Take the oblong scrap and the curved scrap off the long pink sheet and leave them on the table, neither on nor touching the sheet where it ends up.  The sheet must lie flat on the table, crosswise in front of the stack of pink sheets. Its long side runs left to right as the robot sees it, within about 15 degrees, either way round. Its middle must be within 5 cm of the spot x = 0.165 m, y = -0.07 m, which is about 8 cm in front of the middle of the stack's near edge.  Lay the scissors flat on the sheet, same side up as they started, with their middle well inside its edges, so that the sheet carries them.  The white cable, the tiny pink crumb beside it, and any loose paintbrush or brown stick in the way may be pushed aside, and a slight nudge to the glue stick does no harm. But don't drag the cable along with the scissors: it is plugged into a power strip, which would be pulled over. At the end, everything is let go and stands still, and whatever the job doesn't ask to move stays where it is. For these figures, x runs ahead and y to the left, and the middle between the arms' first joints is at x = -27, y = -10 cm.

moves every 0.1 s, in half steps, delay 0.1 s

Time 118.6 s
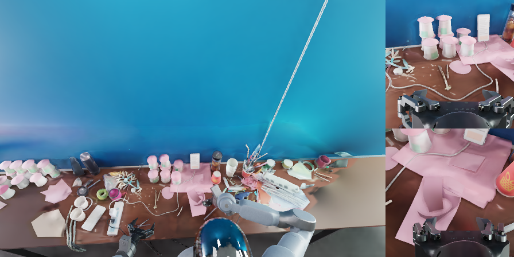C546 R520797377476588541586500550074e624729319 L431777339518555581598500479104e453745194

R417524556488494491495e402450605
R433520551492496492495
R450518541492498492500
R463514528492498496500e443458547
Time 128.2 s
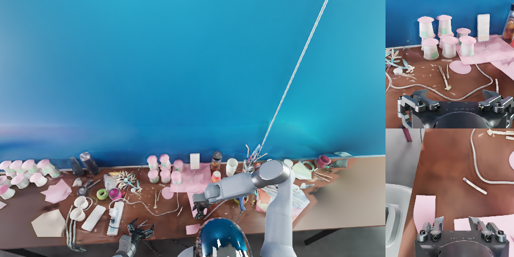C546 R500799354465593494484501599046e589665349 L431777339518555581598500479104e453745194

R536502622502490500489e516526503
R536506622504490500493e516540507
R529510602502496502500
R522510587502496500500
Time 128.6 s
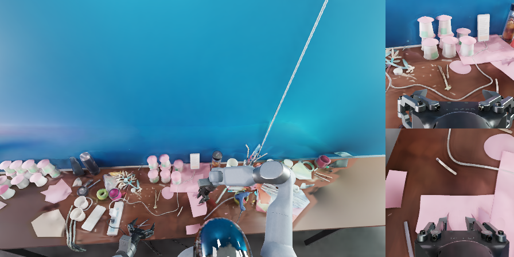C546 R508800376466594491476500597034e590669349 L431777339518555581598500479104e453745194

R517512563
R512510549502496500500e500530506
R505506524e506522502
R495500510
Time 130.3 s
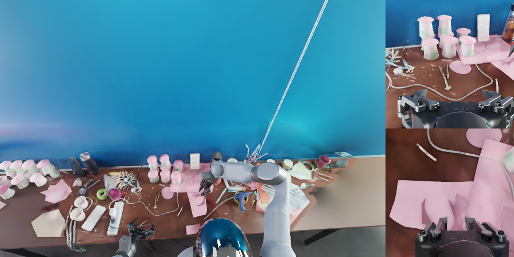C546 R511805388465593492474499597033e589676351 L431777339518555581598500479104e453745194

R500514494498502500500e510518501
R500514494e512520501
R502510496500504500500
R502506500
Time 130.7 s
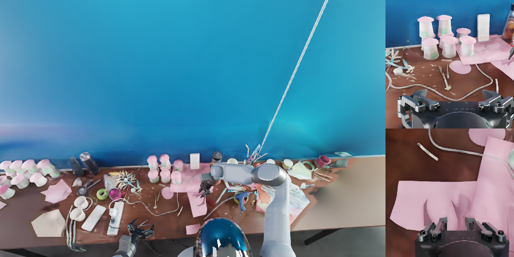C546 R511807386465593492476500597033e591678351 L431777339518555581598500479104e453745194

R500506500
R500508500
R502508500
R502508500
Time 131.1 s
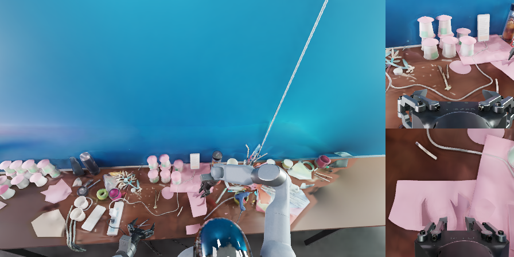C546 R511808386465593492477499597033e591679351 L431777339518555581598500479104e453745194

R500500500
hold
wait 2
R500502500500500500472
R500502500500500500472
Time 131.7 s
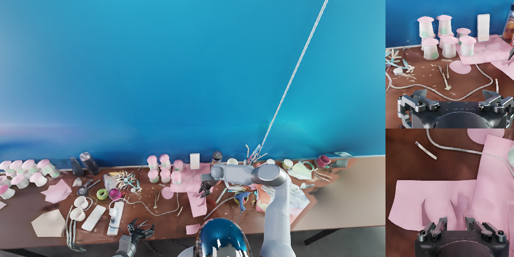C546 R511808386465593492477499597033e591679351 L431777339518555581598500479104e453745194

R500490500500500500476
R500480500500500500485
R500458500500500500485
R502442502500500500485
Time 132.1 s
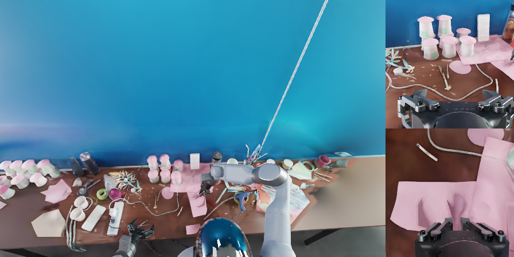C546 R511805386465593492476499597015e591678350 L431777339518555581598500479104e453745194

R500460504e520486491
R500486502e514502497
R500502496
hold
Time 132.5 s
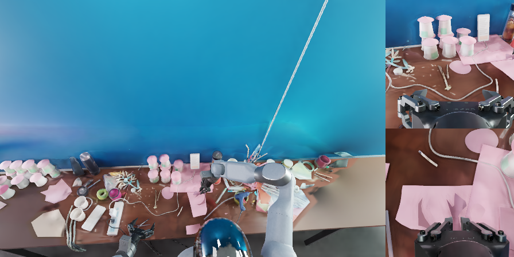C546 R511799387465593493476499597015e595674349 L431777339518555581598500479104e453745194

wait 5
R519480479500504500490
R538462458500508500490
R553448435500510500490
R562446415500510500490
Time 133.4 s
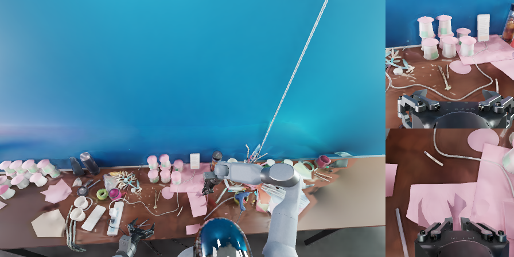C546 R516794382465593494481499598015e602671345 L431777339518555581598500479104e453745194

R569460405500510500490e602476431
R567476403498510500490e598490429
R565502403498510500490
R567518409500510500490
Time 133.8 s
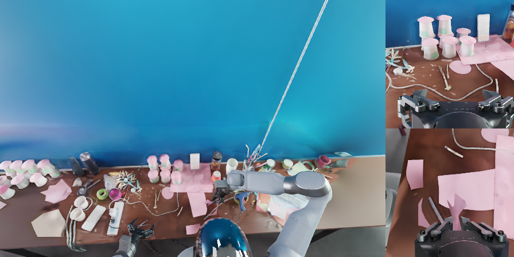C546 R531788365465594497490499600015e621666332 L431777339518555581598500479104e453745194

R563548413498512500490
R554566423498512500490
R533568446
R514560471
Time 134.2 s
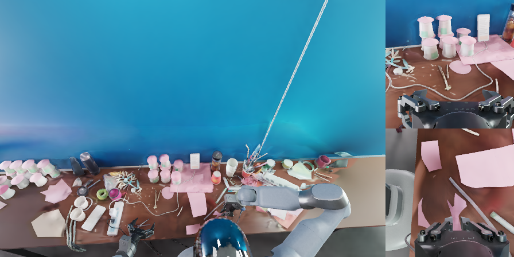C546 R543798350465594500499499600015e633671322 L431777339518555581598500479104e453745194

R504544492
R504536496
R500526502
R500520502e485498517
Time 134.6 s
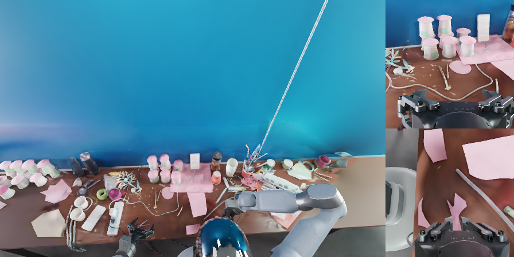C546 R544806347465594499499500600015e633675324 L431777339518555581598500479104e453745194

R500510502502498500514e487494511
R502502502502498500513
R500500502502500500511
hold
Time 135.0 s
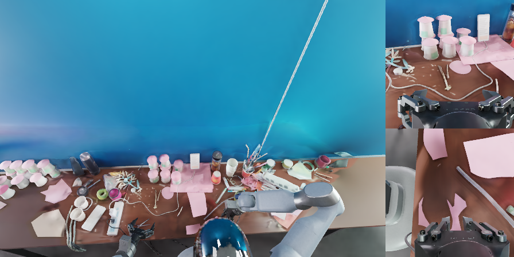C546 R544808347465594500499500600025e631675325 L431777339518555581598500479104e453745194

hold
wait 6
R498470504
R494440508
R483442519500516500500
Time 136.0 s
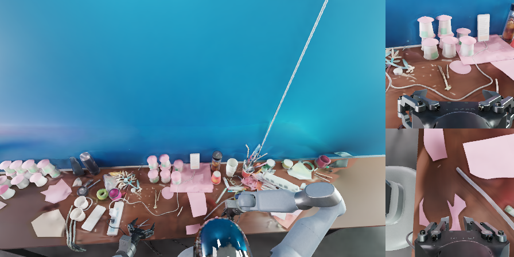C546 R544804348465594500499500600027e632674324 L431777339518555581598500479104e453745194

R479458523500530500500
R479474521500538502500
R477482521502542502500
R475490519500542500500e487500515
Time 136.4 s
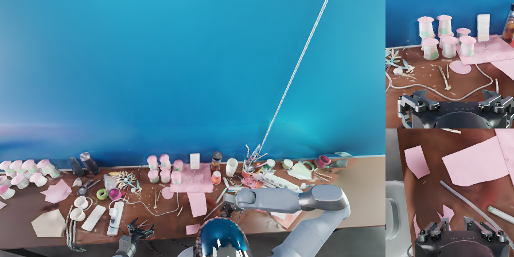C546 R541797353466594509523499597027e633672322 L431777339518555581598500479104e453745194

R471490521500540502500e475492527
R472492529502540500500
R473496527500542500500
R469502524500540502500
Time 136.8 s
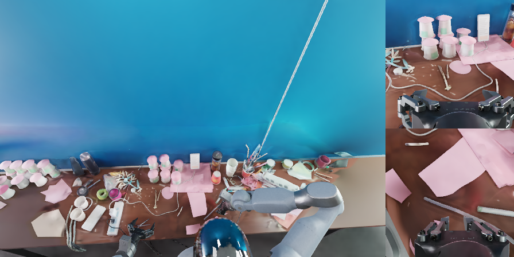C546 R536795358471594519553499585027e630673326 L431777339518555581598500479104e453745194

R469504526500540502500e454498544
R470508529500542500500e445498547
R474508535502542498500
R472514529500542500500
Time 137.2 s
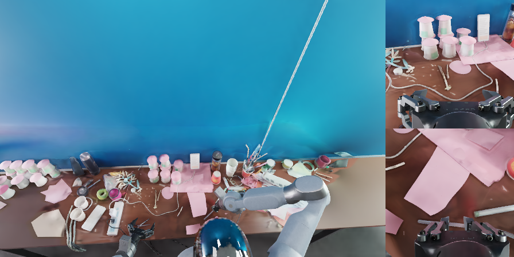C546 R532796363477594526575500567027e623675333 L431777339518555581598500479104e453745194

R472516529500542502500
R472516529502542502500
R472518529502542500500
R475518525500536500500e463548524
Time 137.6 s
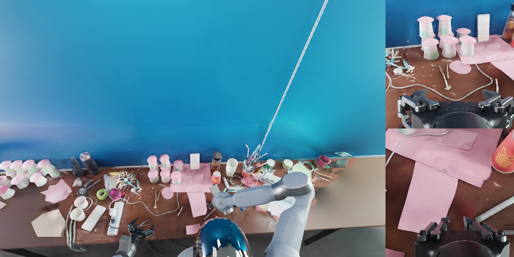C546 R526799369488594533593499536027e613681341 L431777339518555581598500479104e453745194

R479516523500530502500e473546517
R485514517500524502500
R487510513500518500500
R491504510500510500500
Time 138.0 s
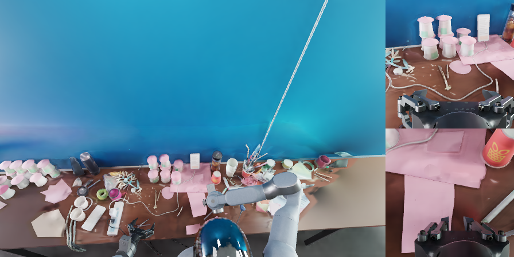C546 R523802372495594535599499516027e607688345 L431777339518555581598500479104e453745194

R494502504
hold
hold
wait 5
R498504502
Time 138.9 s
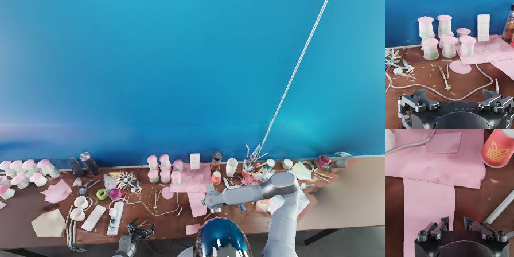C546 R522802373496594535599499513027e605689346 L431777339518555581598500479104e453745194

R498508504
R498510506
R498512506
R498514504
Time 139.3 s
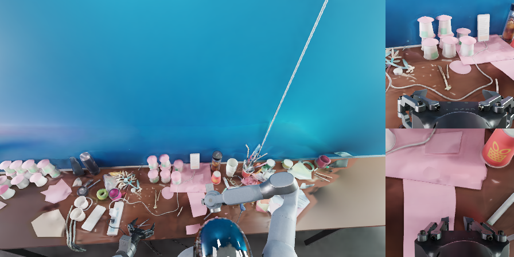C546 R521804374496594535599499513027e604690346 L431777339518555581598500479104e453745194

R498514502
R498512504500498500500
R498512504
R500512502
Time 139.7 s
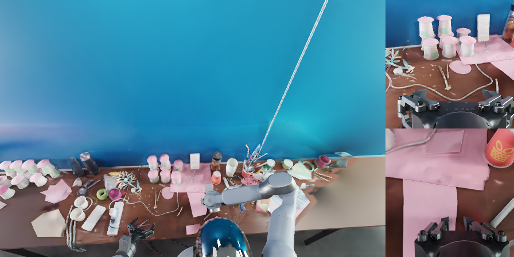C546 R521806375496594535599500513027e603691347 L431777339518555581598500479104e453745194

R500510500
R502508500
R502508498
R500510498
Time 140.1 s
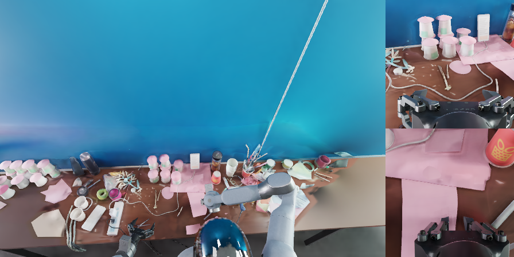C546 R521807375496594535599500514027e603692347 L431777339518555581598500479104e453745194

R500508498
R500508498
R500500500
hold
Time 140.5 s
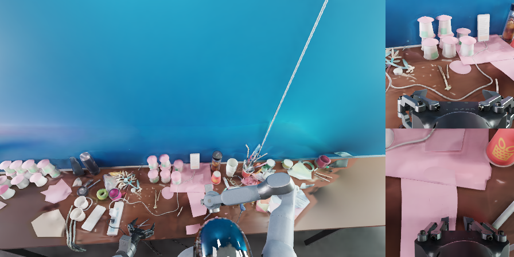C546 R521808375496594535599500514027e602693347 L431777339518555581598500479104e453745194

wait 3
R500500500500500500472
R500500500500500500472
R502500500500500500483
R502500500500500500491
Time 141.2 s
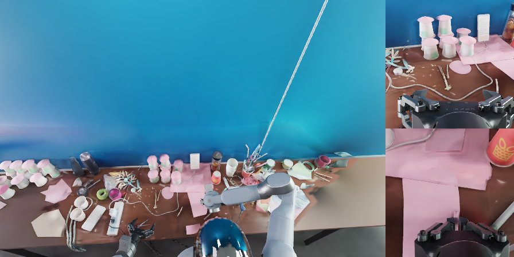C546 R520808375495594535599500514009e603692347 L431777339518555581598500479104e453745194

R500498502500492500491
R500494506500484500491
R501494512500474500491
R501498516500466500491
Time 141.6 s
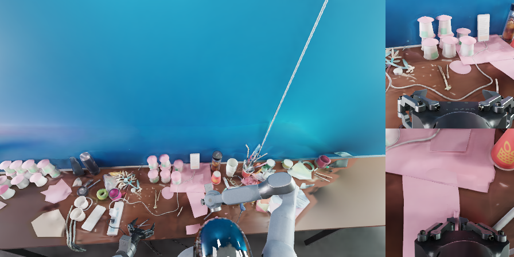C546 R520808376492594534597500523009e604691346 L431777339518555581598500479104e453745194

R503500520502464500491
R503498524502464500491e523494489
R503498522500466500491e518494491
R501498524500466500491
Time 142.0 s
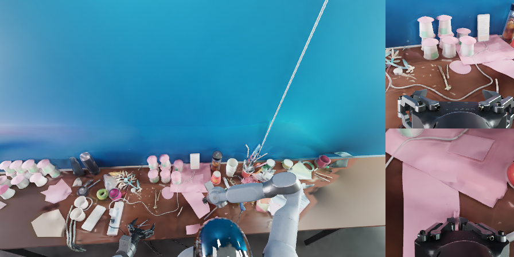C546 R519808379483594531587500549009e607688345 L431777339518555581598500479104e453745194

R501498524500464500491
R501498526500466500491
R501500526502466498491
R499500524502464500491e478462509
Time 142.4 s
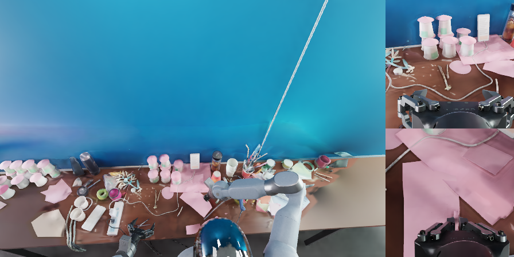C546 R519807383475594524570500571009e607684345 L431777339518555581598500479104e453745194

R495500518500464500491e469456512
R499496524502466498491
R495498518502464500491
R493500514502464500491
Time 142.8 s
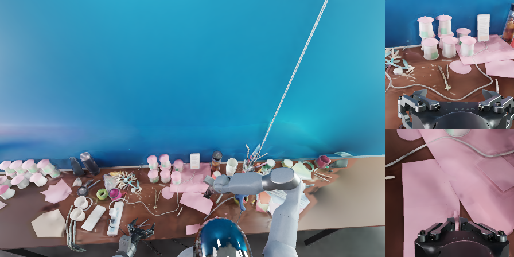C546 R517807386469594517548500588009e602678346 L431777339518555581598500479104e453745194

R489498509502464500491e457470512
R488498505502464500491e455470514
R490498503502464498491
R488500497500464498491
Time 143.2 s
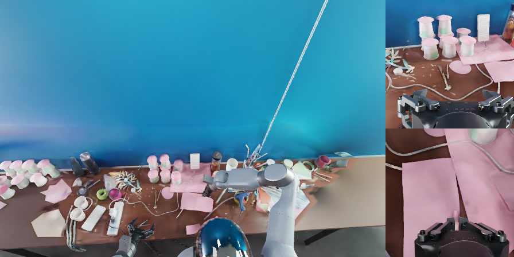C546 R515808386466594508522500597009e596674348 L431777339518555581598500479104e453745194

R486500495500470500491
R490500497502480500491
R496502498502490500491
Re504506500
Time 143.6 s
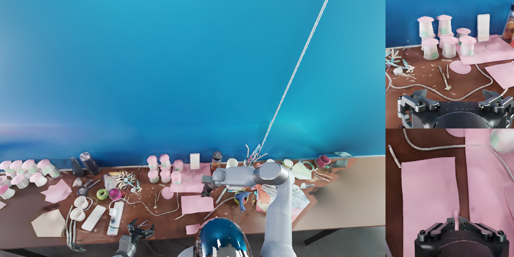C546 R513808385465594502504500600009e591672350 L431777339518555581598500479104e453745194

hold
hold
hold
hold
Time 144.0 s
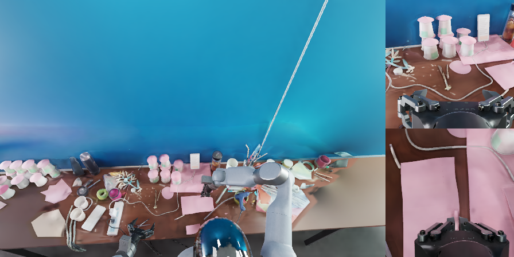C546 R513808385465594502503499600009e591673350 L431777339518555581598500479104e451745194

R500500500498500500519 L494508500496508504494
R500500500500500500519 L488518499492518508494
R500498502500500500515 L476528497485526513487e379468510
R498496496 L470534496481530515490e361456519
R500466498 L468538494481532517484
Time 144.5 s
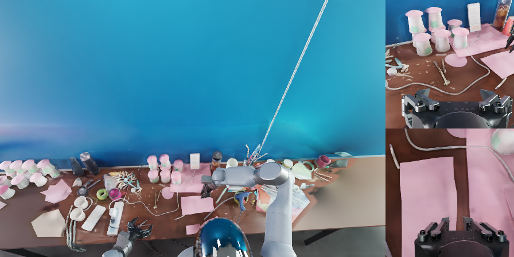C546 R513808385465594501503500600026e592672349 L428781339526562574593505464093e436741196

R502438500 L468538494481532515489
R522412491e554448469 L468538494481532515484
R543404476500500504500e576444454 L468538496481532517489
R568424461500502506500 L470536496481532515484e399440559
